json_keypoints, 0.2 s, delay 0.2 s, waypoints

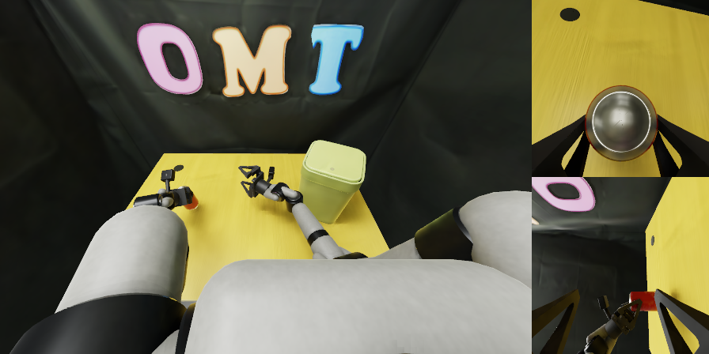R 563 154 186, 58 82 2, 1 1 -100, 89. L 509 405 121, 72 -1 -69, 11 -99 12, 63. Base. Camera 64 58 692, 70 0 -72, 0 -100 1
{"right": {"points": [493.1, 56.7, 184.5, 562.0, 153.8, 240.8, 563.2, 155.1, 131.9]}, "left": {"points": [422.8, 405.8, 204.3, 513.9, 363.9, 126.4, 504.8, 445.9, 116.1]}, "base": [0.0, 0.0, 0.000]}

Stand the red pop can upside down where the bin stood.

{"right": {"points": [493.3, 58.2, 183.4, 562.5, 154.9, 240.7, 564.1, 156.4, 130.7]}, "left": {"points": [417.9, 409.1, 184.3, 508.3, 376.4, 102.7, 500.4, 453.4, 99.8]}}
